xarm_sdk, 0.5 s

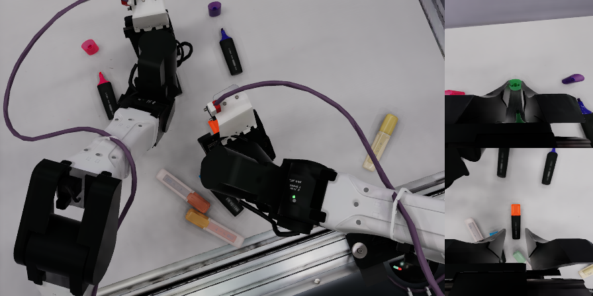R 260 -51 62, 68 13 -72, 18 -98 -1, 50. L 546 15 21, 94 -12 -33, -12 -99 0, 26. Camera 174 -1 734, 13 -5 -99, -32 -95 0
right.set_servo_cartesian([259.8, -50.9, 62.3, -179.5, -44.1, 10.1])
right.set_gripper_position(477)
left.set_servo_cartesian([546.1, 14.7, 21.0, 179.2, -70.9, -6.4])
left.set_gripper_position(248)

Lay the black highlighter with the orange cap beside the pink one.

right.set_servo_cartesian([256.3, -55.4, 24.3, -179.5, -44.1, 10.6])
right.set_gripper_position(551)
left.set_servo_cartesian([544.9, 15.0, 26.2, 180.2, -70.3, -7.3])
left.set_gripper_position(482)
